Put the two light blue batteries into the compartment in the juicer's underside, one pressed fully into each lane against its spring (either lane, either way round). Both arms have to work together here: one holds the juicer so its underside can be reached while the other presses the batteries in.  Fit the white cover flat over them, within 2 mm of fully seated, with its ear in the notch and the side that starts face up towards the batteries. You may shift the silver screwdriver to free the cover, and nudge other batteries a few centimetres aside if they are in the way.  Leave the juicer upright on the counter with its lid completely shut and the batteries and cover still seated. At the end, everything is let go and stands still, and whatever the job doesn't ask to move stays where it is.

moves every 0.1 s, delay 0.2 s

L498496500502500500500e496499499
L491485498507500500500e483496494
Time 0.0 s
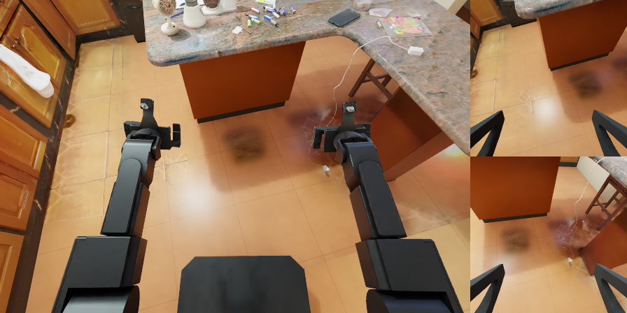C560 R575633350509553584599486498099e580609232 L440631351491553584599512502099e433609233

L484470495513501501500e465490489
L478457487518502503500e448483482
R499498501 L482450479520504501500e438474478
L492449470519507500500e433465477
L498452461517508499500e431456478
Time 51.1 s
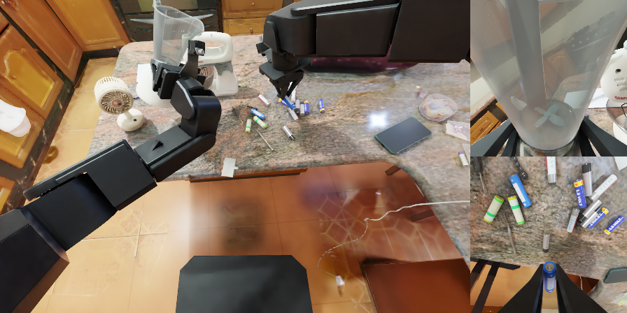C561 R531596349516599497587487547013e580516310 L457579361444496583567557548058e424579280

R484432481512496508490 L517481484492512525490
R487442481509497508490 L515483484492512527490
R488458486507498506490 L516481485492512528490e474482498
R488465493507498505490 L518476487493512527490e479482500
R488472497506498505490e500479494 L518476486494512525490
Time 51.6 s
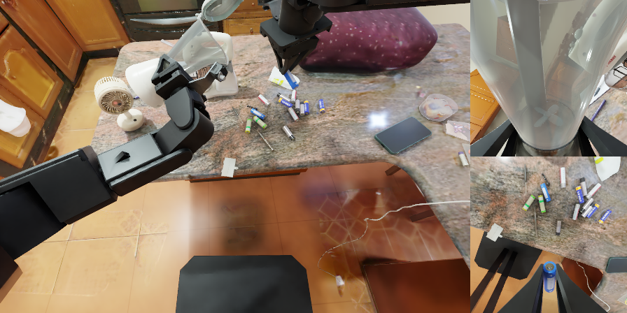C561 R525569339503599512588492547013e590499305 L464576354467493594532593519058e410573277

R487474498506499505490e499479495 L516476488495512527490
R489472500507499503490 L516480491497510528490
R488477498506499503490 L517485493500509529490e494482509
R486477496505498504490 L516488496503507530490e499487509
R484473495506497505490 L513491497504505529490
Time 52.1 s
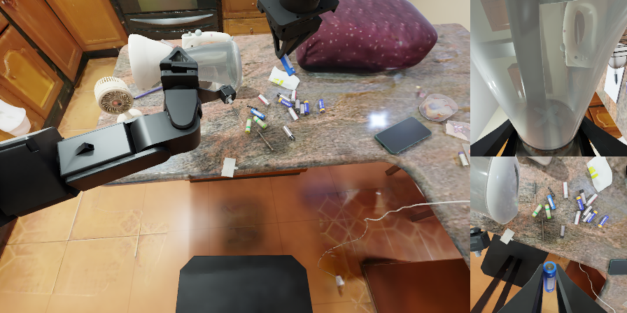C561 R522560338497598519589494546013e591493303 L470570350485494599486599504058e402562279

R483472496506498505490 L513489499506506530490
R483474496506498504490 L512489499506506531490
R481475497507498504490 L512492499505505531490
R481475497506497504490 L513491499506506531490e505478516
R480476497506497505490 L515491499506506531490e508477517
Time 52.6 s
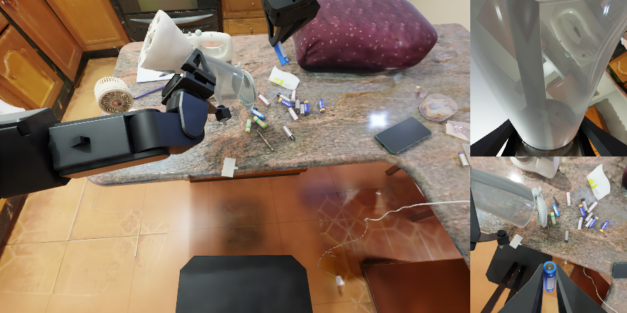C561 R517553337492597525590496544013e590491303 L476569349501486599434574511058e402554286

R481475498507498505490 L516492498506506530490
R481476496506498504490 L519490498506507530490
R480476496506498504490 L521491498506508530490
R479476497507497505490 L522491497506508530490
R480477496507497505490 L520493498506507531490
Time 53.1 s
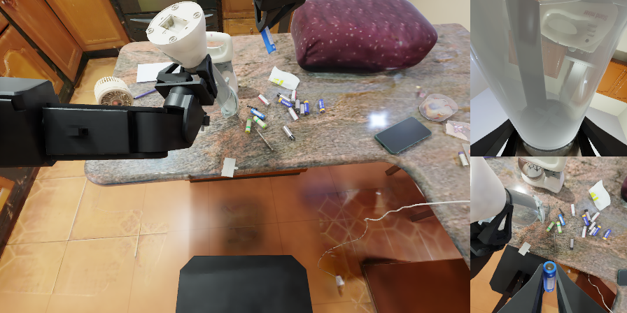C561 R511546337486594532590498544013e588490303 L479569350517485597405523520058e406541294

R481481496506498505490 L521492497506508528490
R481484496506498504490 L520493497505507527490
R486495496505498503490 L516493497504506520490
R491506496503497501490 L515493496503506513490
R495505497 L509495497502503506490
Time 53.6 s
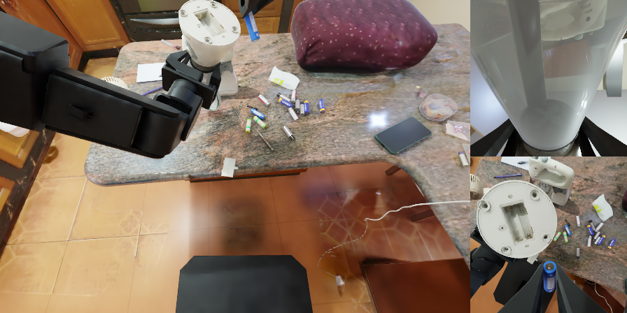C561 R504541337480590540590501543013e584489305 L485568350532494594411465528058e419521305

R496503497 L508495497502503502490
R496498497 L507497497
R496498498 L508496498
R496498497 L508495498
R497498498 L508495498
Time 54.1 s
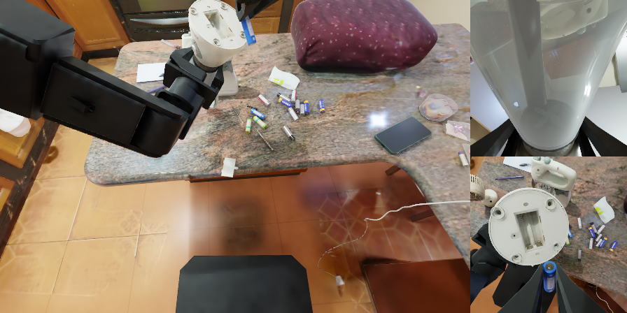C561 R503542337479589541590501544013e584490305 L486568350535495594415457530058e424516307

R498499499 L506496498
L503497499
hold
hold
hold
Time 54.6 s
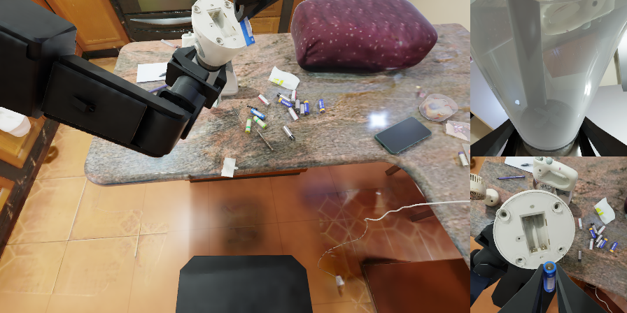C561 R502542336479589541589501545013e583490305 L488566350537494593415457531058e424516308

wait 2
R494495510502499503490
R488490521504498505490
R487487529504500505490
R489490533503502505490
R492499525502502504490
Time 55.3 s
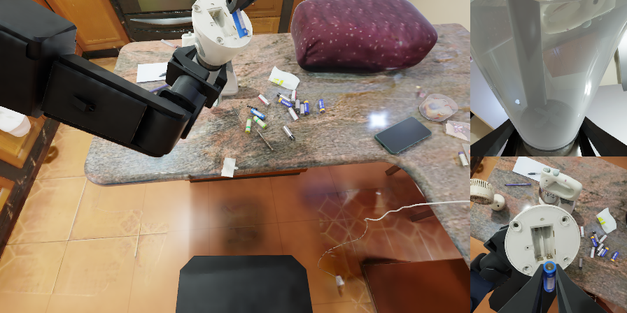C561 R499539339474586544587501550013e583491306 L488566350537494593415457531058e425515308

R495508517500503503490
R497514510498502501490
R497513508
R499512508
R500513507
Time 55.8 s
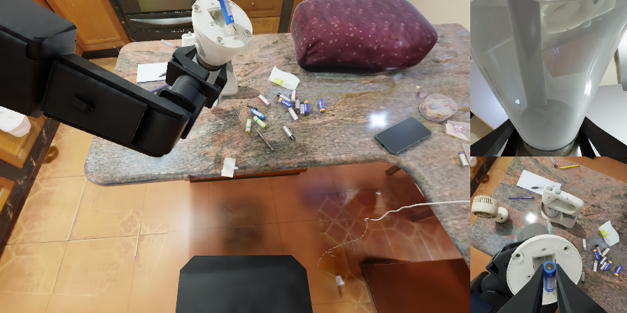C561 R494539346470583546586503550013e580493307 L488566350537494593415457531058e425515308

R500514506
R500515507
R501512506
R503510506499503499490
R504507506
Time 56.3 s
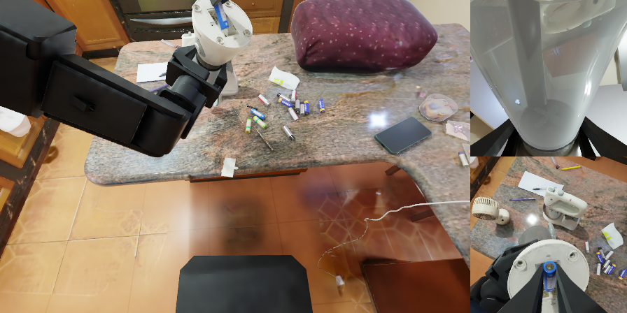C561 R492541347469583547586504551013e579495308 L488566350537494593415457531058e425515308

R504507505e501508502
R504508505e501508501
R503509503497502501490
R502505502
R502503502
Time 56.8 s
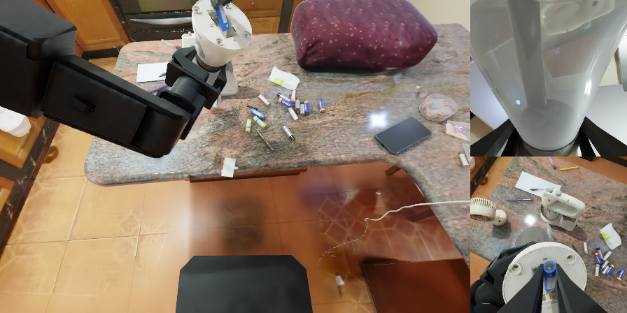C561 R492543348470583548587503549013e578497309 L488567349537495593415457531058e425516308

R501502501
hold
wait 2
R502501498
R504503495
R504505491499499499490
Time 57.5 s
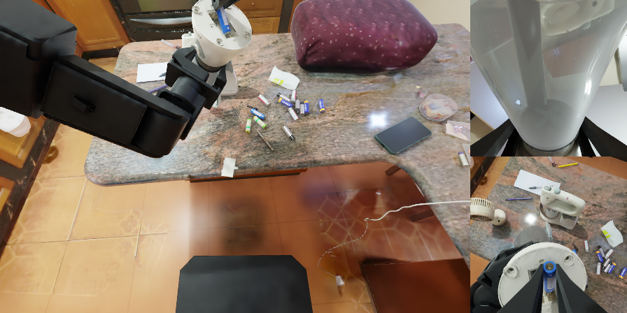C561 R493544348471583547588504548013e578497309 L488567349537495593415457531058e425516308

R505507489
R504507490498498498490
R503507490497497497490
R502507493496497495490
R501506495495497494490
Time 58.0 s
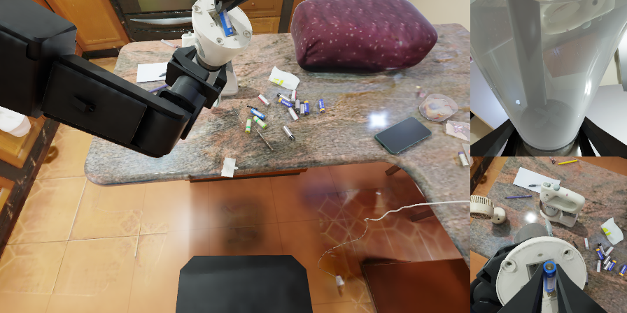C561 R494544347471584546588504548013e579498308 L488566349537494593415457531058e425515308

R501506498494498493490 L499501501
R499507498494499493490 L498501502
R498507499495499493490 L497501502
R498507498495498493490 L498501501
R498505500497498495490 L498501501
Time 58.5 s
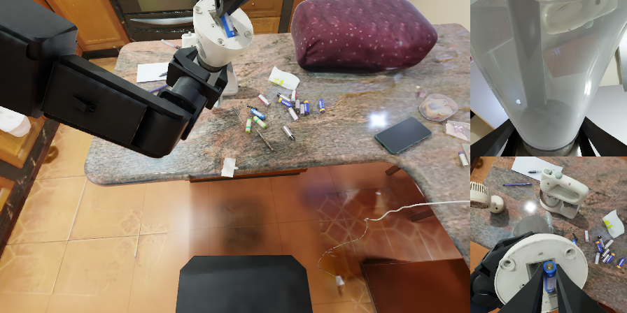C561 R494546346475589537587503550013e578496308 L489567349538495593415457532058e425515308

R497503502499499497490 L498501501
R497502501
R498502501
R499502500
R500502500
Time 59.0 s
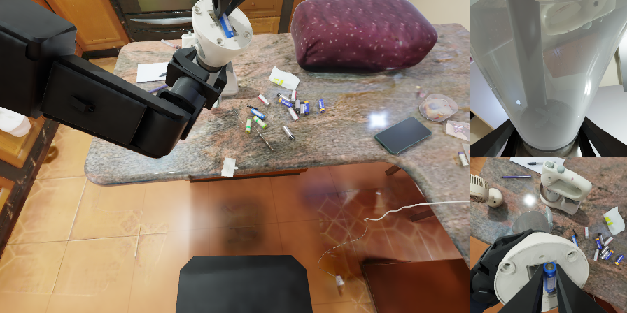C561 R494546347478592533586502551013e575494309 L488567349537495593415457531058e425515308

R500502500
R499502500
R499503499
R500503499
R500503499
R500503499500500498520
R500503499500500498520
R499503499500499499517
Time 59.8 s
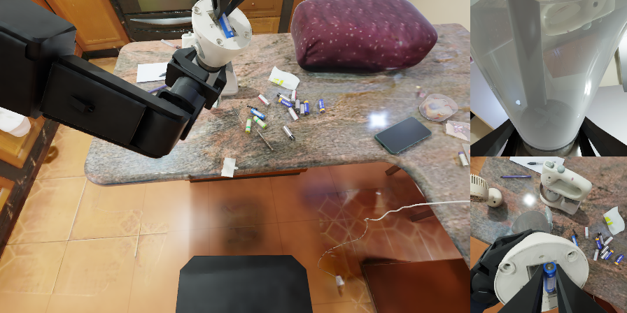C561 R494546347478592533586502551014e575494309 L488567349537495593415457531058e424515308

hold
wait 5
R501498499
R502495499
R504490498
R506486497
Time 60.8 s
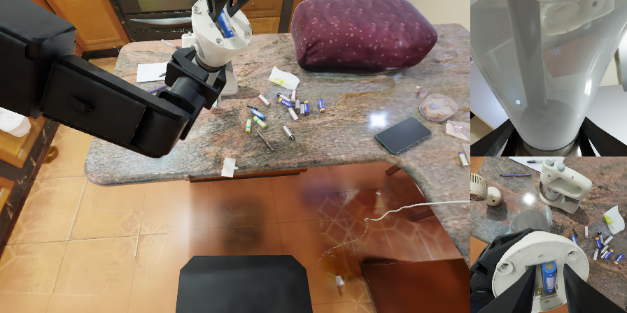C561 R494547346479592532586502551030e575494309 L488567349537495593415457531058e424516308

R508484495
R507485491 L499502500
R507489493 L499502500
R504491496 L499502500
R504492498 L499502500
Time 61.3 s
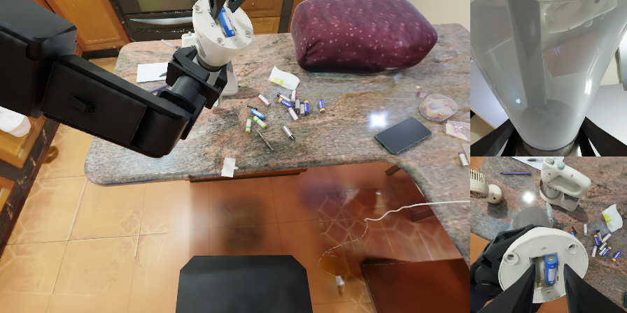C561 R495544344480593532585501552031e575491308 L488566349538494592415457532058e425515308

R503492498 L499502500
R503492498 L499502500
R503492498 L499502500
R503494499
R501497499
hold
